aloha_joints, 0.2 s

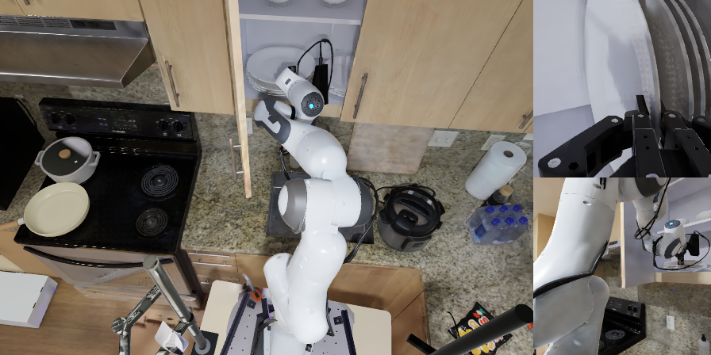R joints 126 -14 -111 -116 16 183 -118, 750 133 717, 83 30 -47, -45 -16 -88, 10. Camera -340 19 1637, 57 10 -82, 18 -98 0
[2.191, -0.239, -1.935, -2.022, 0.276, 3.188, -2.063, 0.11]

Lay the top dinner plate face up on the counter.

[2.223, -0.282, -1.955, -2.005, 0.255, 3.210, -2.081, 0.01]
